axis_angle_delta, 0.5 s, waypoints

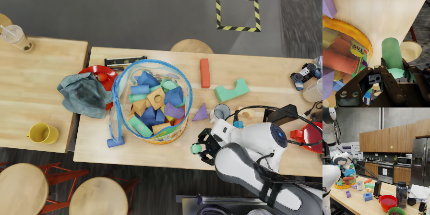R 324 275 154, -3 50 -86, -100 -7 0, 33. Camera 274 421 992, 26 -1 -97, -3 -100 0

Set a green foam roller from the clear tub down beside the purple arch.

position: -0.4 -0.4 -6.8; rotation: -0.60 0.38 0.70 0.8; gripper: 0.0
